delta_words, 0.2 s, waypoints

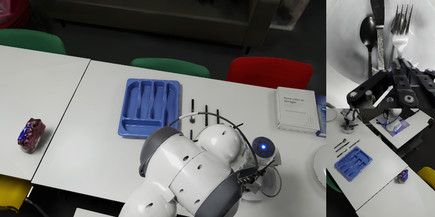R 363 1042 382, 16 97 17, -73 0 68, 7. Camera 1110, 0 84 55, 100 0 0

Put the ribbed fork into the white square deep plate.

R right 8 down 13 away 6 tipaway 1 ccw 1 tipright 1 close 7
